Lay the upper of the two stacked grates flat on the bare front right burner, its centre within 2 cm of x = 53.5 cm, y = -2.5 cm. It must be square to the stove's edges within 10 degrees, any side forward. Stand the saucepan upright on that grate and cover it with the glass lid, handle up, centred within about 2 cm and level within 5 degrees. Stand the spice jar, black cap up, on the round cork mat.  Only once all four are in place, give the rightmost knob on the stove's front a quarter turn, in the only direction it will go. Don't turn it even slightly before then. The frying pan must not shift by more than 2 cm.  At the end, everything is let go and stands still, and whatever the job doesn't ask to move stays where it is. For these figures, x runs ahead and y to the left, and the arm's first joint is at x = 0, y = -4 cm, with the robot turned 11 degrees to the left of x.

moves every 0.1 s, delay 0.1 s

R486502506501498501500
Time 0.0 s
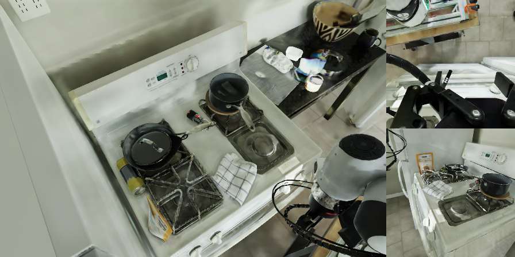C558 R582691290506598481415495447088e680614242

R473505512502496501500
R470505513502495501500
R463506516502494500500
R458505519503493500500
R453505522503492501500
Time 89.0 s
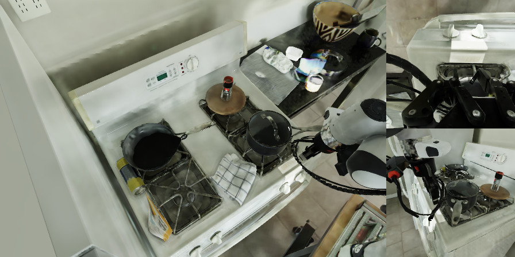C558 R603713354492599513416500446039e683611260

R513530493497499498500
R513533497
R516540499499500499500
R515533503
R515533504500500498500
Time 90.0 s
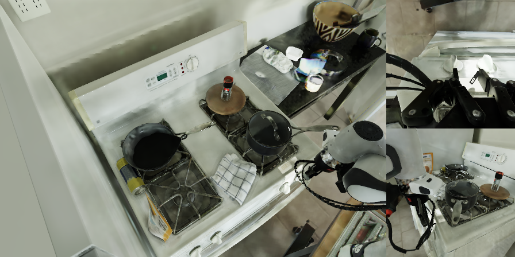C558 R611735345495600505416498445039e679609264

R509515510e489495513
R509513510502500498500e491496513
R508512509
R505511508
R503511507501500499500
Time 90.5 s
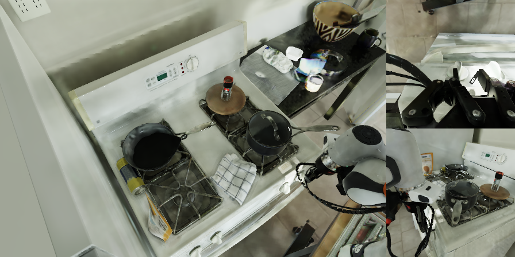C558 R614739345496600505416499445039e677608266

R502509508
R501507509
R500504510
R500503510
R500502510
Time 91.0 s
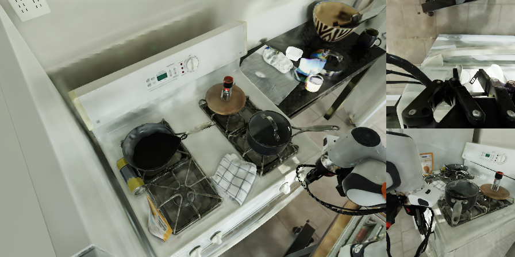C558 R614741344496600504416499445039e676607267

R500502510
R500501509
R500501507
R500500506
R500499504
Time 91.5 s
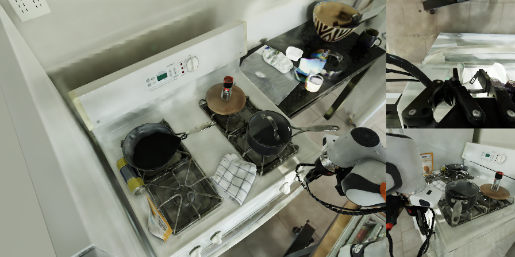C558 R614742346496600506417500445039e675607268

R500499502
hold
hold
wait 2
R500512499
R500523499
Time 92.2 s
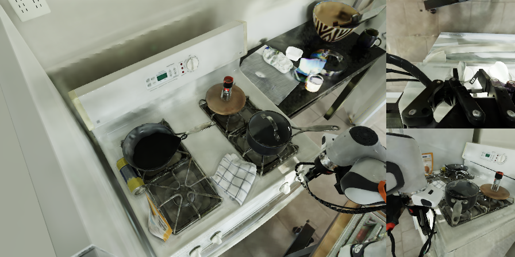C558 R614742347496600506417500445039e673606270

R500525499
R501529498
R501527499
R500525499
R500520499
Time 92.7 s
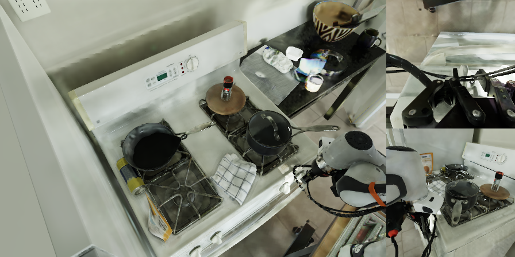C558 R614750348496600507417501445039e666605276

R500517498
R500514498
R499513499
R499513499
R499510499
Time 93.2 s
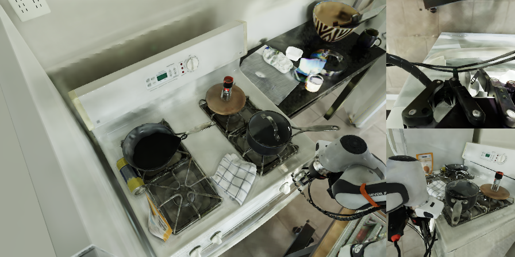C558 R614755348497600507416501445039e660604282

R500509499
R500508499
R500506500
R501504500
R501503500499499501494
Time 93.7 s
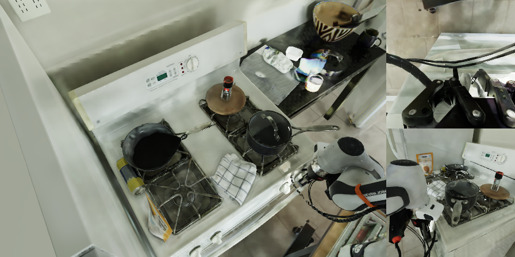C558 R614757348497600506416501446039e657604284

R501502500499499501494
R500501500500499501490
R500501500500499501495
R500502500500499501490
R500502499499500501494
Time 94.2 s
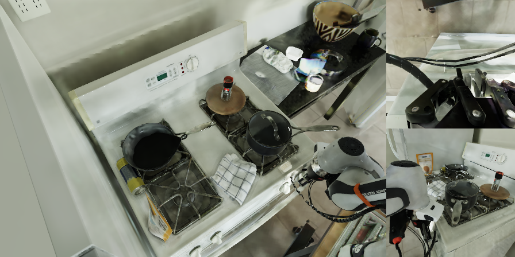C558 R614757348497600506416501445026e656604285

R500502499500500500490
R500501499500500500494
R500501499500500500489e504501502
R499501499500500500491
R499501499500500500481
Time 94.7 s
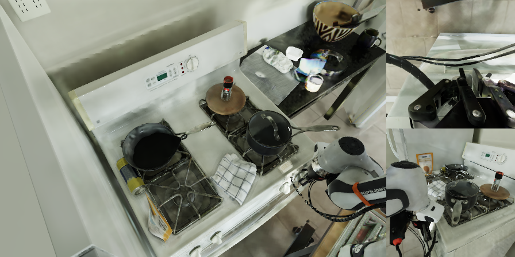C558 R614758348496600506416500445019e656604285

R499501499500500499481
R499501499500499499481
hold
hold
hold
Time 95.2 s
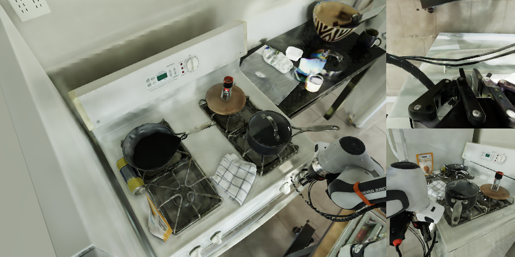C558 R614758348495600505416499446019e656604285

R500501499502499497490
R500501499503498496490
R501501500505498494490
R501501500506498492490
R501501500507498491490
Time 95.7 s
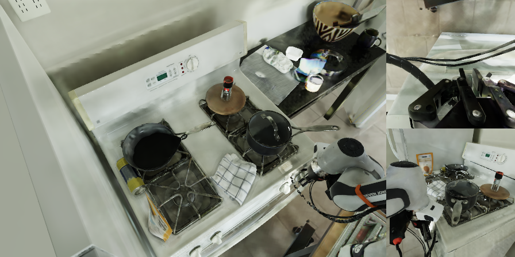C558 R614758348499600509418504443019e656604285

R501500500507498490490
R501500501507498489490
R501500501508498488490
R502500501509498487490
R502500501510498487490
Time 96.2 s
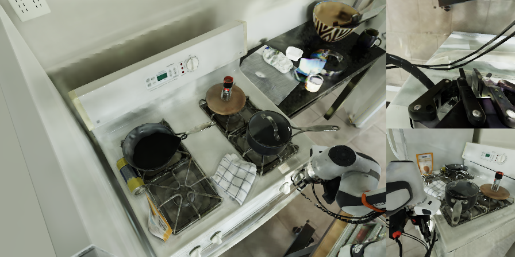C558 R615758348510598517421518441019e652604284

R502500501510498486490
R502500501511497486490
R502499501512497485490
R502499502512497485490
R502499502513496484490
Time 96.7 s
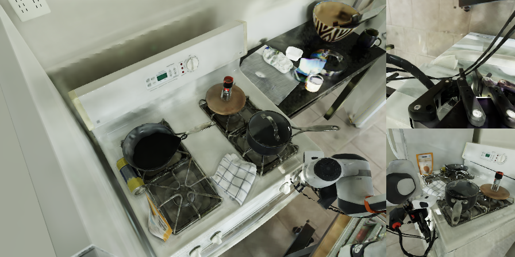C558 R616757349524593529429537441019e648604285

R502498502514496483490
R502498502515495483490
R502498502516495482490
R502497502516494482490
R502497502517494481490
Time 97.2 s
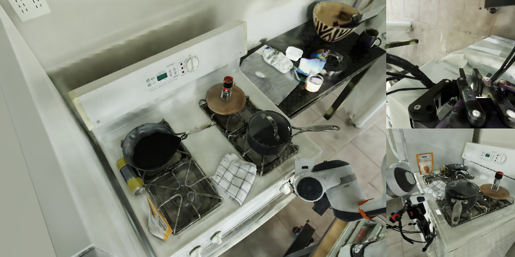C558 R617757350540581544443559443019e640605286

R502497502517494481490
R502496502518493481490
R502496502519493480490
R501496502519492479490
R501495502520492479490
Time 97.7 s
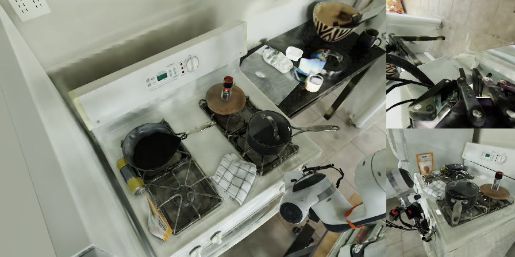C558 R618756351553560560465580451019e626609287

R501495502520491479490
R500495502519491479490
R500495502519491479490
R500495502519492480490
R499495502518492481490
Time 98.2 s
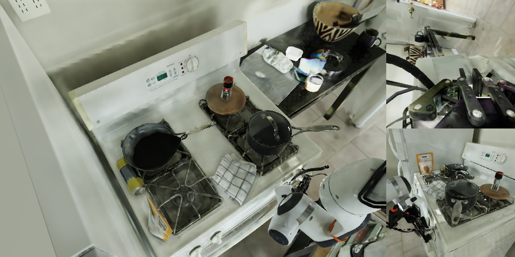C558 R618754352558532575494594465019e608617288

R499495501517494484490
R499496501515494486490
R499497501511496492490
R499498501508498496490
R499499500506499500490
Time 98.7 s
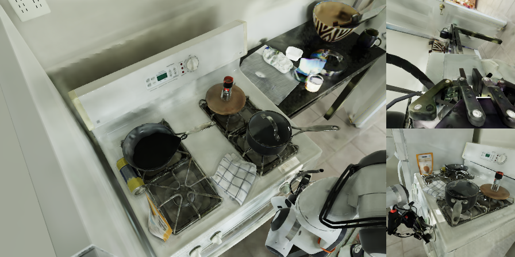C558 R618753352556511582514596478019e595626286

R499500500504500502490
R499500500504500503490
R499500500504500503490
R499500500504500503490
R499500500503500503490
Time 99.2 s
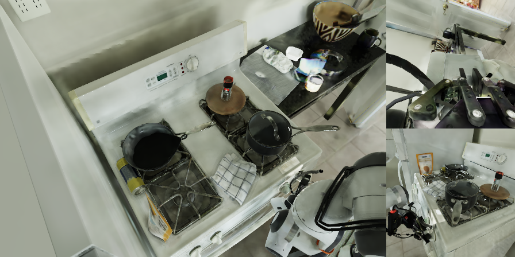C558 R618753352556509582514597480018e594627286

hold
hold
hold
hold
R498499501
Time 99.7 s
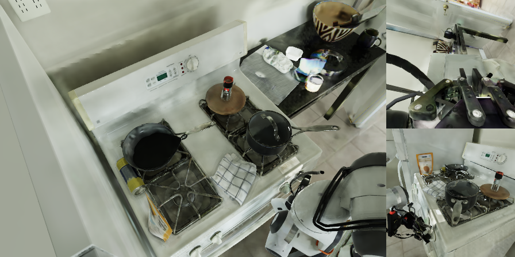C558 R618753352556508583512598482018e593628286

R498499501
R498499501
R498499501
R499500500
R500500499
R500500499500500500524
R500500499500500500524
